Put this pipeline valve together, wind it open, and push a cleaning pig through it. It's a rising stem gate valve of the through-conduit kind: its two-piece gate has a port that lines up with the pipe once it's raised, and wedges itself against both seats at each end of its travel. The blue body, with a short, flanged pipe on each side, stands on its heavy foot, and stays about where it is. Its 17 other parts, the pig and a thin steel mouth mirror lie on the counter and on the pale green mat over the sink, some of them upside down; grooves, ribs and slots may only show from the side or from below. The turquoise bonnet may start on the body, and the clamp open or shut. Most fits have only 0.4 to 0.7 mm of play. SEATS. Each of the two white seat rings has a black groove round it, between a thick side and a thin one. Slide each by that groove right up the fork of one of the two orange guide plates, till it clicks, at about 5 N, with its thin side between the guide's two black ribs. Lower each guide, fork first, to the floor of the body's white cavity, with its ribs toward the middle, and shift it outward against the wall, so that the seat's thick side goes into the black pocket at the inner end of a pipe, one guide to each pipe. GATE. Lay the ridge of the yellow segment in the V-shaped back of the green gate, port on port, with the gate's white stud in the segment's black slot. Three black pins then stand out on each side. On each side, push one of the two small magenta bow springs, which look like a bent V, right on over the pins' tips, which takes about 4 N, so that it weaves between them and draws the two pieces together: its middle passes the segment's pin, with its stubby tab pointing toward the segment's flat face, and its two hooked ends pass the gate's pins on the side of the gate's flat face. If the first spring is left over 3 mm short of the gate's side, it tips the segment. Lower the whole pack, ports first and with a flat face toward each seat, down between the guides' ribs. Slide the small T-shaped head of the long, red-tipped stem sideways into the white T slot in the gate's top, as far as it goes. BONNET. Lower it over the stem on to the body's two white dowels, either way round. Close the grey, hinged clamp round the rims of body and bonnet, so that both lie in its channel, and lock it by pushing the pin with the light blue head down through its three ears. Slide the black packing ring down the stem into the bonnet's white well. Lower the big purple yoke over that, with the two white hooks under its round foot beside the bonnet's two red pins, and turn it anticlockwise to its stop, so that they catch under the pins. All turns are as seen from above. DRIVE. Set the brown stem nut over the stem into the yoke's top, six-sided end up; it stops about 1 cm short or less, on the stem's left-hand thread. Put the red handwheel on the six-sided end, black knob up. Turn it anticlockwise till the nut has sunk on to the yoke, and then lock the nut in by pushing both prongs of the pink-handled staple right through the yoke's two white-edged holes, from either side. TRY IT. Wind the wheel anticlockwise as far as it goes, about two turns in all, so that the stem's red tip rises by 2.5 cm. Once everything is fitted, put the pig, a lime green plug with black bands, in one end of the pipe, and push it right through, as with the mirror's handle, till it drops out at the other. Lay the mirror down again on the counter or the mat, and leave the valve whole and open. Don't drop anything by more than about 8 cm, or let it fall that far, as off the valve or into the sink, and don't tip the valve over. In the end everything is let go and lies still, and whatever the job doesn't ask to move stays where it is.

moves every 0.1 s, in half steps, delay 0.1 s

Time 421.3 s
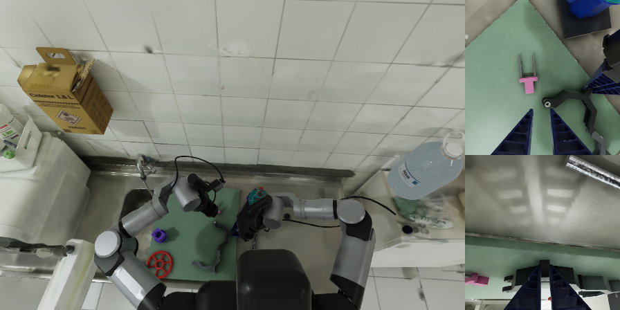C561 R494788311450586491519501402012e590700303 L475766331530595509570484430023e407704286

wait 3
R500486500
R498474501
R497456499499502503490
R499446494499504505490
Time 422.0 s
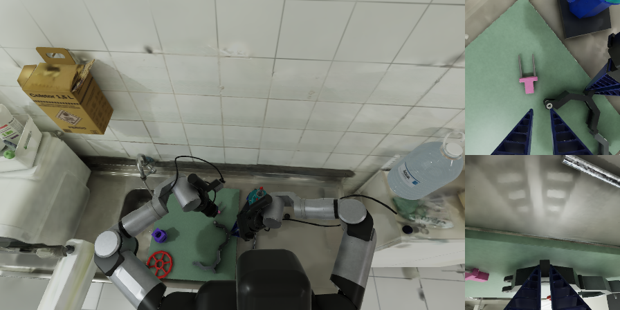C561 R494784310451587491519500402012e592696302 L475766331530595509570484430023e407704286

R513430474498510508490
R524418458495514512490
R547420453495516512490
R564426454495518512490
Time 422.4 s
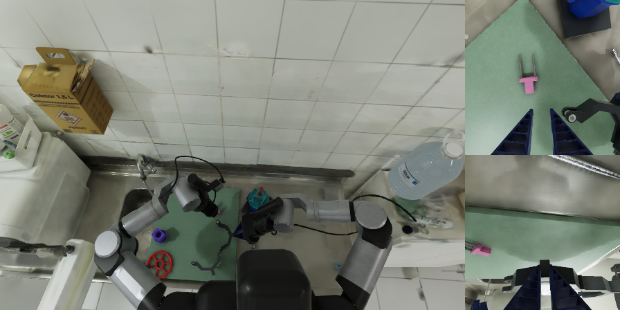C561 R500769304445583493509498400012e603689294 L475766331530595509570484430023e407704286

R566448467496516509490e588484424
R564468479497514506490e572496429
R564478484498512504490
R537486492499508503490
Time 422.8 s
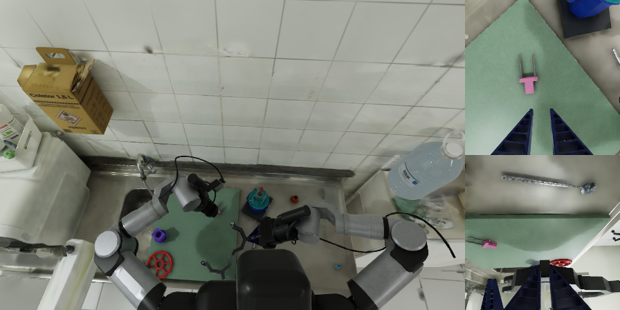C561 R514761299440580498499497400012e618685280 L475766331530595509570484430023e407704286

R540494498499508503490
R558496501501510502490
R570498506500512500490
R540496502498508501490
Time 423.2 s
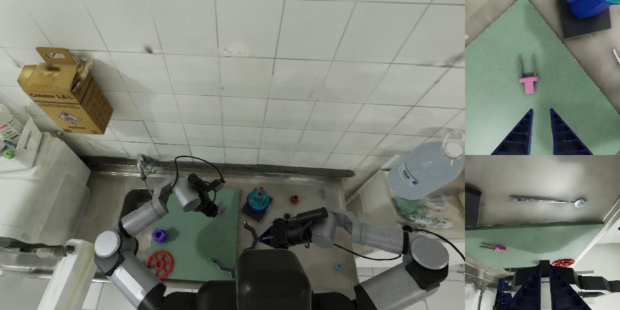C561 R525761299440580502493497400012e625683269 L475766331530595509570484430023e407704286

R540502509499508498490
R557506516501508497490
R570510522501512497490
R543506515500510500490
